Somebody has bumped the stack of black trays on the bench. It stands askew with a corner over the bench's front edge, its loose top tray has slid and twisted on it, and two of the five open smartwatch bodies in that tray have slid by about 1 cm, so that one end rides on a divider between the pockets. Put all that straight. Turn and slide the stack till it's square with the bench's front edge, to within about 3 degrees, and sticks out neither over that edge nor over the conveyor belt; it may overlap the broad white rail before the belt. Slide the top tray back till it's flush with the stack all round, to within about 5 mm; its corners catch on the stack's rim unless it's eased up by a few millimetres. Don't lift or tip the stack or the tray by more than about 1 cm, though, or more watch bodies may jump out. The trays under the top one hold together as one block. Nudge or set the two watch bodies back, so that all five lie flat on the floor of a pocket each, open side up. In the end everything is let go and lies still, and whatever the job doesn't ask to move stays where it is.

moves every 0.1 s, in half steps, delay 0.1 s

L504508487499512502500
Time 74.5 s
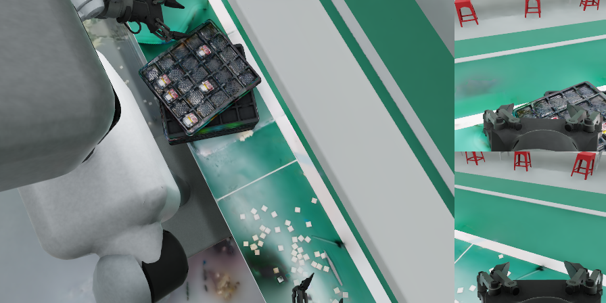C579 R563730213552561560575500434090e436709188 L471730390577561517520502402089e343684324

L507518472499524506500
L513540446500550513486
L520554420500570518486e497442671
L521564414503578521480e524438698
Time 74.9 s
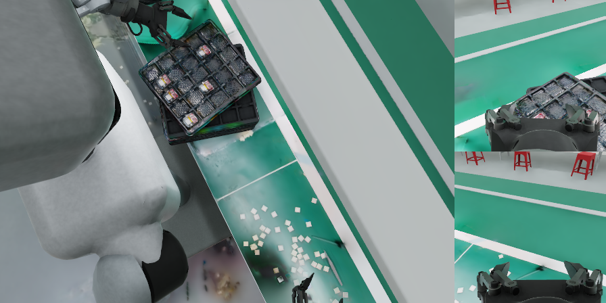C579 R563730213552561560575500434090e436709188 L474733383577564501499503400086e341681336

L519568409504582522487
L519564413506580519483
L520562416510576516488
L513546439510556512489
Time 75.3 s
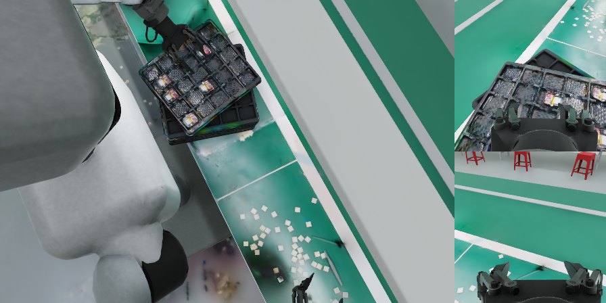C579 R563730213552561560575500434090e436709188 L480747361553575461438502422060e354669379

L505532464507536508495
L504516484503516504500
L502506496
hold
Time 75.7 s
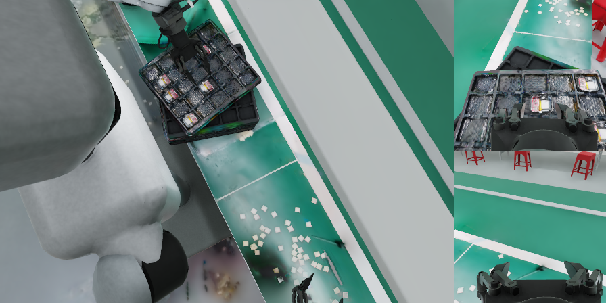C579 R563730213552561560575500434090e436709188 L482752354539579453422502438052e369664395

hold
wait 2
L504520491
L512540481
L511534483
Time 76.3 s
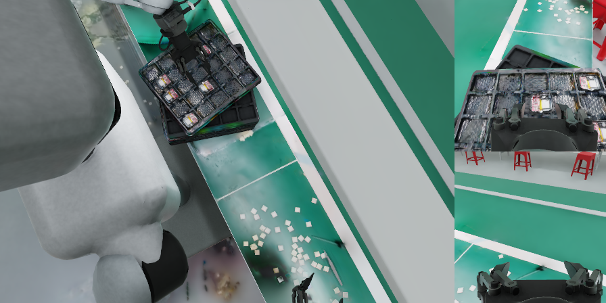C579 R563730213552561560575500434090e436709188 L482755353539580454421503438052e369666395

L506518492
L509506504
L512502508
L516500513
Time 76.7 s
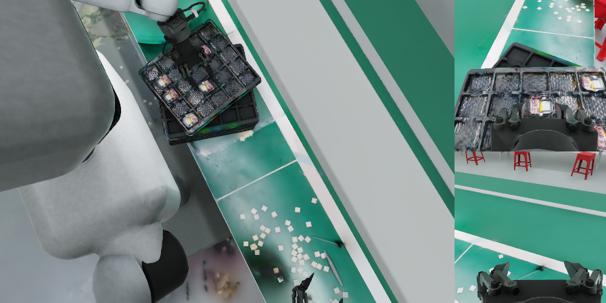C579 R563730213552561560575500434090e436709188 L483759352539579453421502438052e370672394

L516502513
L510496507
L504488502
L476480504
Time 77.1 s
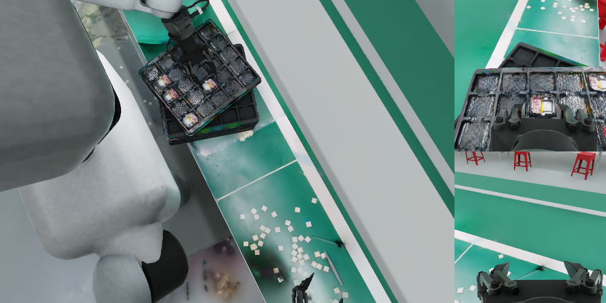C579 R563730213552561560575500434090e436709188 L486759354539579453422502438052e371673394

L451476504
L427488508
L431494504
L408498505
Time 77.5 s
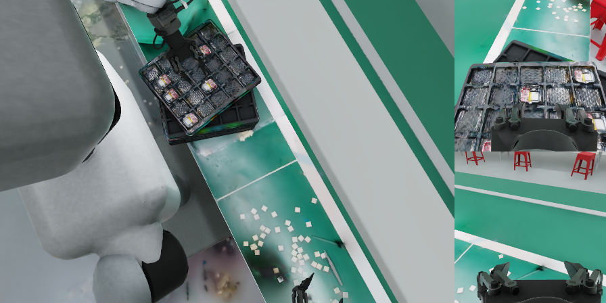C579 R563730213552561560575500434090e436709188 L476755356539579453422502438052e365660393

L386494508
L375496513
L411496513
L442498509
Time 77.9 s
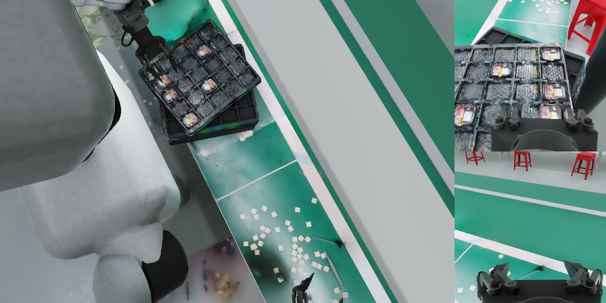C579 R563730213552561560575500434090e436709188 L454755357539579453421502438052e347658375

L475496505
L493498501
hold
hold
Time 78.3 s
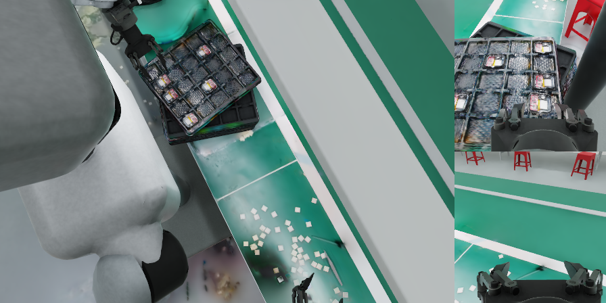C579 R563730213552561560575500434090e436709188 L448755358539579453422502438052e343656369

hold
R490504515500496500500 L508512493
R480506530500492500500 L513526487
R457516563503482499487e463470484 L507526486
R438522588503474499487e451458478 L502520492
R423532600501472503481 L496510494
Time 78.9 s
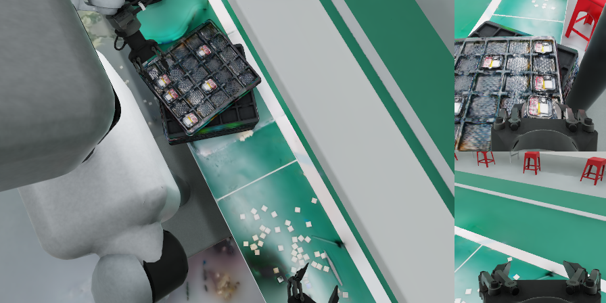C579 R560731220550559563579499439087e433707187 L450758356539579453422502438052e345657372

R425528605504470502487 L490504493
R426528608504470500483e471462479 L488502492
R424528607504470500488e476454463 L491500491
R417530608504468502483 L496492496
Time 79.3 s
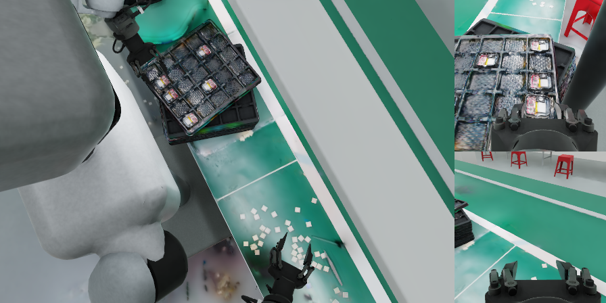C579 R544737243534557574591499459063e426701185 L448760354539579453422502438052e344657371

R421528608504470502488 L499486497
R426526608504470500483e513480469 L501480507500502500500
R425522610504470500488e523484462 L501476512497504501500
R419526609504468502483 L499484538496510498486
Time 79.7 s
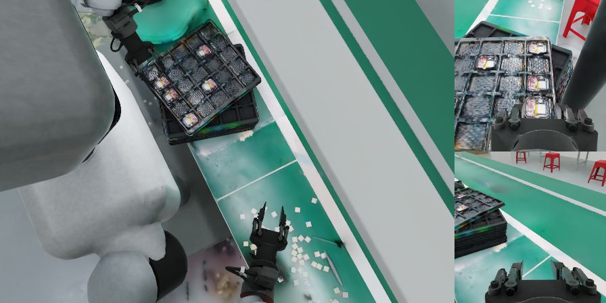C579 R531741262520555581597499476046e425697181 L448758354538579453421502438052e343656369

R423524609504468500488 L495494558496516496486
R427520609504468500483 L495502582496518496478
R429520610504468500488 L495504587496520496485
R431520611504470500483 L495504591495520497479
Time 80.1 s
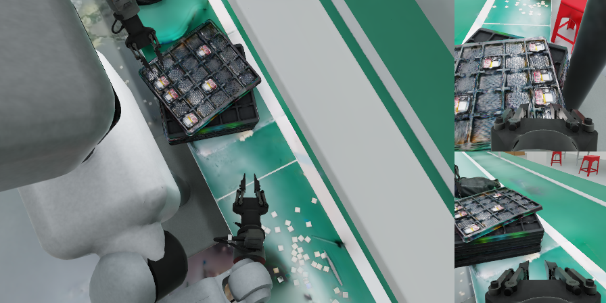C579 R515747284501554584600501498027e431699178 L447755362535576445414501448035e347656376

R429522610506470501488 L495504587494520499485
R433524612506472501489 L494512584494520499483
R437528612504474502494 L493518581494520499490
R449534611504482502492 L493534550497512501490
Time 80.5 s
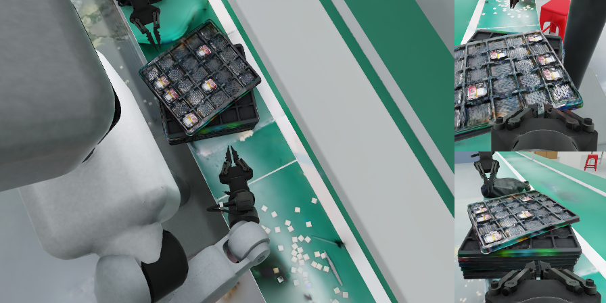C579 R499754308481552584598501521006e442709184 L447755380526571434406502465007e361652392

R461542608503490499500e504552587 L495548520
R473534580e484538577 L494538495
R481514560 L495524497e537478525
R495506529 L498510499
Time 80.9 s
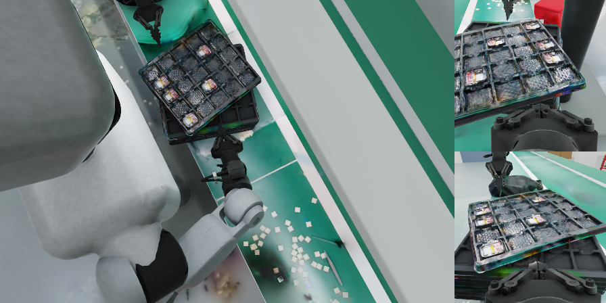C579 R492761325476551582596501528000e445717196 L446762384524571433405502468000e372646402

R499502511 L496504500
hold
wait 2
Le509496504
Le509496504
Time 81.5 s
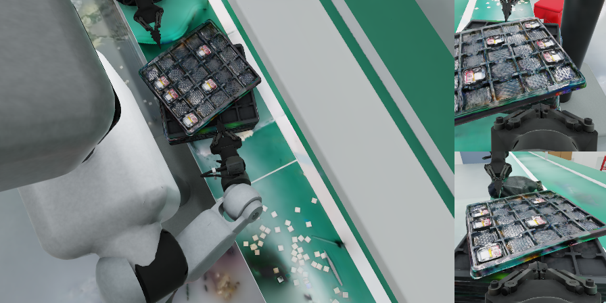C579 R491762328476551583596501528000e445718199 L446763383524571433405502468000e374645403

hold
hold
hold
hold
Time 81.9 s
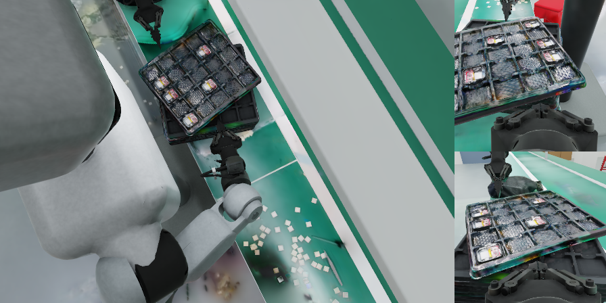C579 R491762328476551583596501528000e445718199 L446763383524571433405501468000e375644403

hold
hold
hold
hold
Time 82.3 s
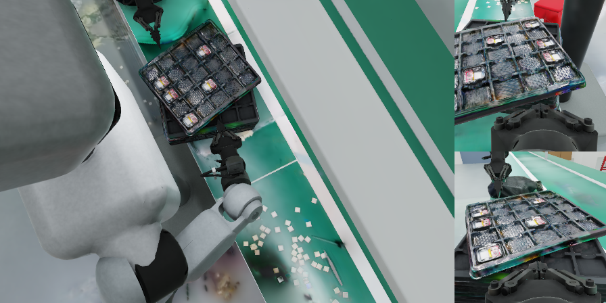C579 R491762328476551583596501528000e446719199 L446763383524571433405501468000e375644404

R496496504500484500500 L504500497498502499500
R492494507497468501500 L507502495
R502494510499478497500 L504504491
R504496509501494498500e511508514 L501502489
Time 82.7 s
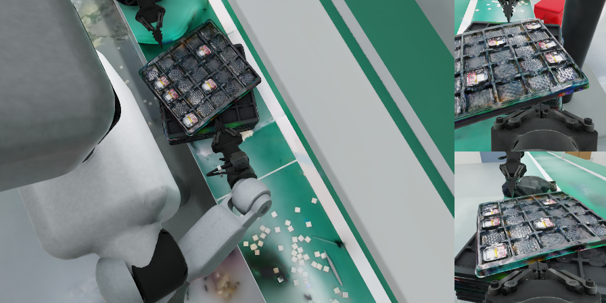C579 R490761329466551579592501539000e452721201 L448763383524570433405502469000e377643405

R486498506503498504500e487502512 L505498485498500499500
R482492509 L512494481497500496500
R485488504 L507488486
R487482504 L507482486
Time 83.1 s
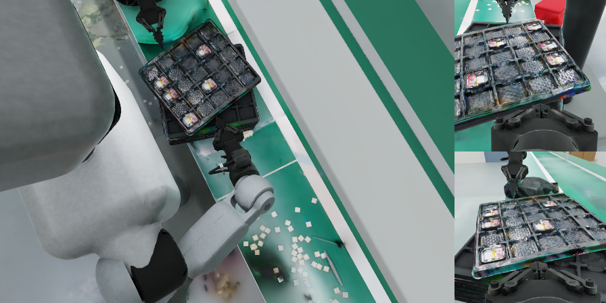C579 R490761330465551579591501540000e453722202 L448763382524570433405502468000e377643405

R484484501504496502500 L513484488497506496500
R480490495504496502500 L520490492497510496500
R471492481501494503500 L529492492497516496500
R464490473499494502500 L533494492496520498500
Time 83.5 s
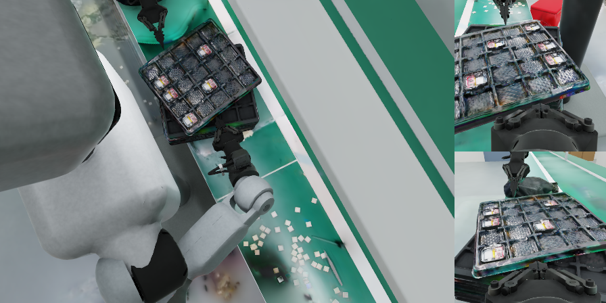C579 R489760329465551578591500541000e453721201 L449762382521570432404502473000e380642406

R462488472497494501500 L538494492496512498500
R462490474497492501500 L538496490
R462490477500492500500 L536496487
R464490478500494500500 L538494486
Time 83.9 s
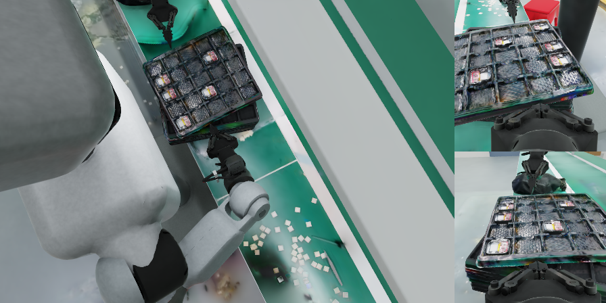C579 R484760323463554576590501544000e451719197 L456762383516570430402502479000e392640411

R465490480500496500500 L541494485496502498500
R466490483500496500500 L542494483
R474490489 L531494482e516508504
R482488496502496501500 L520494483e502512501
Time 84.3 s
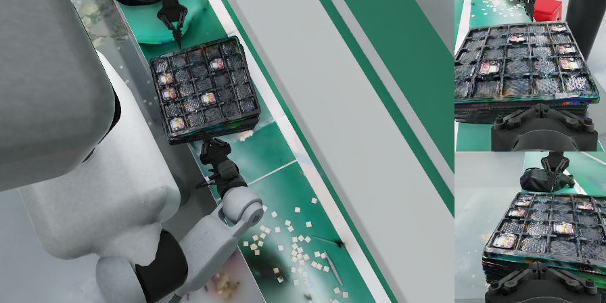C579 R479760319461556574589501546000e448716192 L463762383516570430402502480000e399639413

R488488501 L508494484
R493488505 L504496484
R493488505 L501496485
R493488505 L501496485
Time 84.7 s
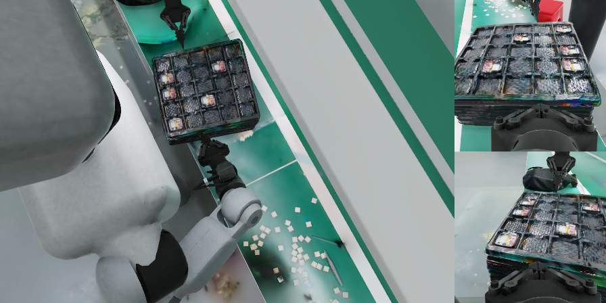C579 R478760318461556573588501547000e448716191 L465762382516570430402502479000e399640413

R492488507 L503496486
R492490507 L503494486
R493490505 L503494486
R495488506 L503494486
R493490505 L508496484498504499500
R492492503 L513498484
R494496504 L511500483
R493498505 L504502484
R496500503 L501504489
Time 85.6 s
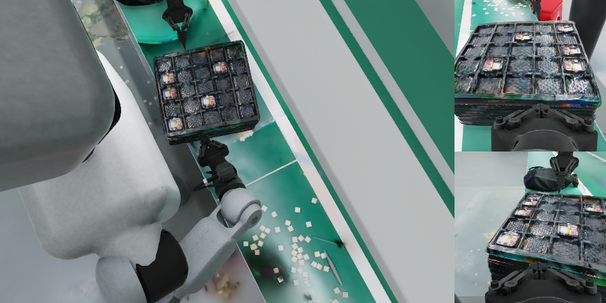C579 R478760317460556573588501547000e448715191 L466762382516570431402502480000e401640413

R496504498500500500500 L498504495497500501500
R500506487496500498500 L496506507499500502540e496514500
R503510472491500496500e494492490 L494508521499500502540e496516500
R530528481490502497500e504504506 L508528524500500500540
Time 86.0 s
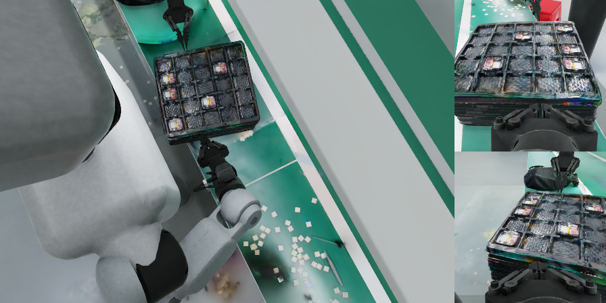C579 R478761316461557572588500547000e448715191 L466763383515569429402502481017e403642414

R555542501494506499500 L524546519502500501540
R563544513496508498500 L529546505502500501540
R551536519498508499500 L524540501502500501536
R528518512 L509522500499500502521
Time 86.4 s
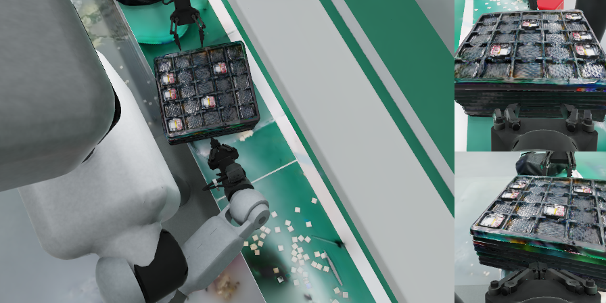C579 R486768316464561571589501545000e451717194 L470770386515570430402502481068e411645415

R509504504 L503506499500500500508
L496502503
hold
hold
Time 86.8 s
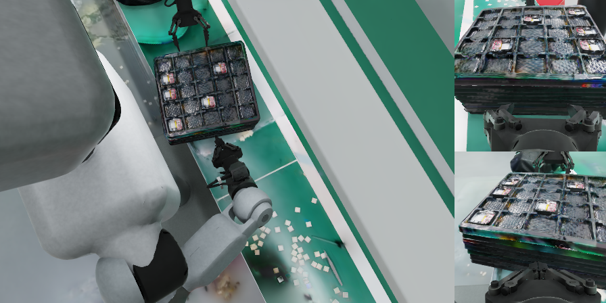C579 R489770317465561571590501543000e452719196 L472773386515570430402502481089e414646415

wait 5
R500500509502500501500 L502498492
R498500517506500501500 L504498482
R495488524508500502500 L506490470496502500500
R491476527507500504500 L507482463494504499500
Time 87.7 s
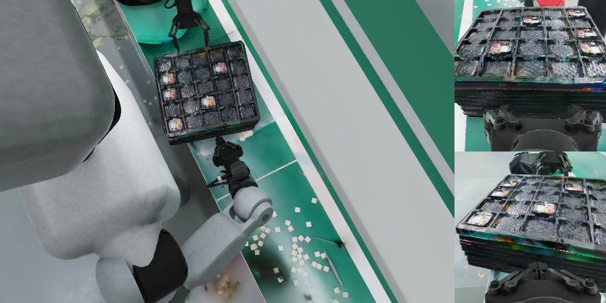C579 R489770319465559573590500543000e452719197 L472772383515570430402502481089e413646415

R496476521 L506484474496500498500
R501476521 L506484474495498497500
R510476525504502500500 L507486477495496497500
R520478528504502500500 L509486478495492497500
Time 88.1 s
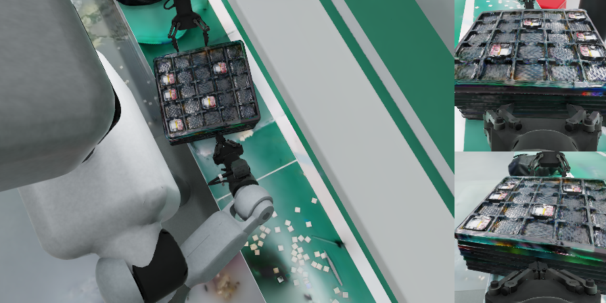C579 R490770320465559573591502542000e452720198 L472771383516570431402501479089e411645415

R523478530507502499500 L511486479493490496500
R523480530506502501500 L512488477493488496500
R521482530505502503500 L512490477495488497500
R520482532505502503500 L513488478495488497500
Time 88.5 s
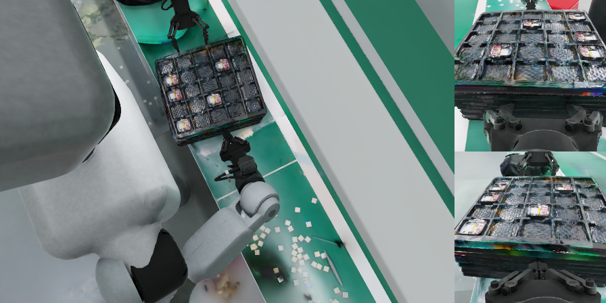C579 R496769323468560573592501539000e455722201 L472771383523570432405501470089e407645414

R520480532505502503500 L515486479495490497500
R519480534505502503500 L517486479496490496500
R519480534505502503500 L520486479496490496500
R519482534505502503500 L521486479494490495500
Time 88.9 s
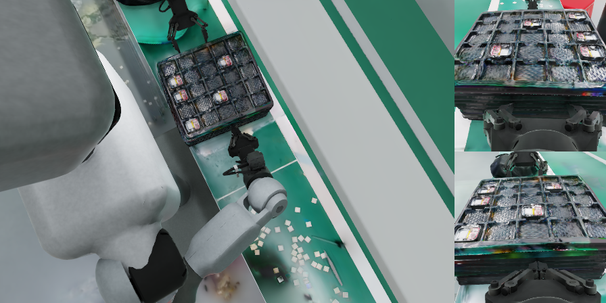C579 R503769326470560574593501536000e459723205 L473771384529570435408501461089e403644414

R510482530506500501500 L522484478494492495500
R502482528506500501500 L518486478495496497500
R496496516 L513496484495498497500
R498506508502498501500e510500498 L509506491497500496500
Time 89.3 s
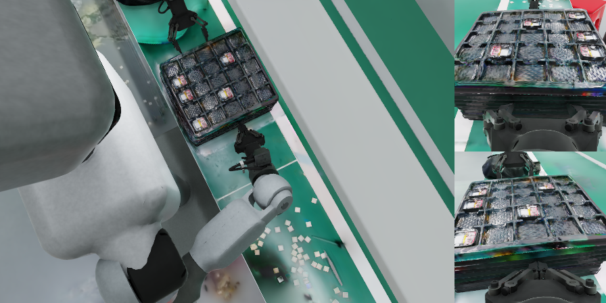C579 R508769328472560575594501534000e461724207 L474771385533570437411501455089e401644413

R503504495497500501500e512498490 L497508505498500499500
R511506479493500496500 L488506519500500500500
R509504482495500497500 L489504517
R504504491 L491506509
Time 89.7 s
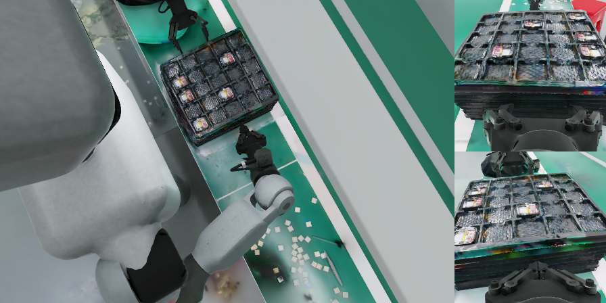C579 R509770327473561574594501534000e463724206 L474771386534569436411502455089e402645413

L493504501
L493504501
L495502502
L495502502
L496502500
hold
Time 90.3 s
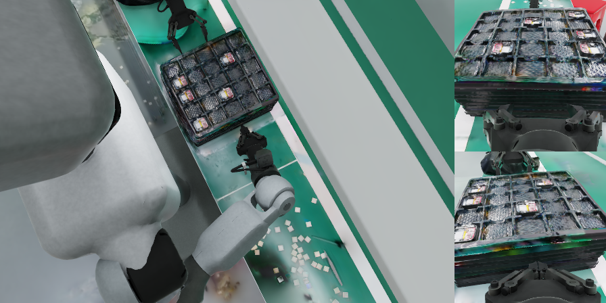C579 R509770326473562574594501534000e463724206 L473772387534569436411502455089e402645413

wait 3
R504484487500500500540 L494484513
R508468475500500500540 L487470525
R521438450501500498540 L482438549
R524416429500500500540 L474412565
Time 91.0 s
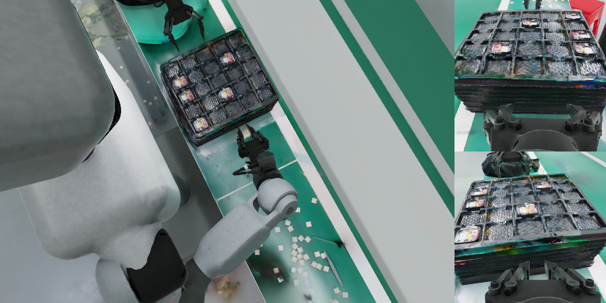C579 R510765323472562574594501534032e464723203 L470768390532570436410500455089e398644412

R526430439499502497540 L486424560
R519454458499500497538e528474445 L496448543
R504478479500500500522e525480459 L502474519
R504500488497500496510 L506490510
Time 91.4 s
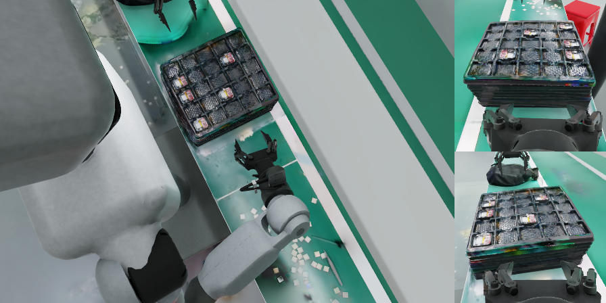C579 R514753314472561574594502534079e467720195 L465756399532570436410501455089e387642409

R496502498 L505496503
R496502500 L506496501
L505498503
L505498503
L504498502
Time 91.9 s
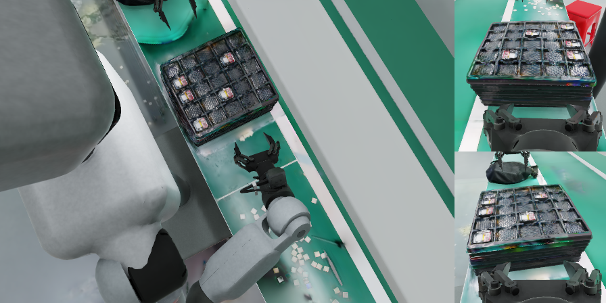C579 R515752312473562574594501534088e469719193 L466755400533570436411501455089e386642409

hold
hold
hold
hold
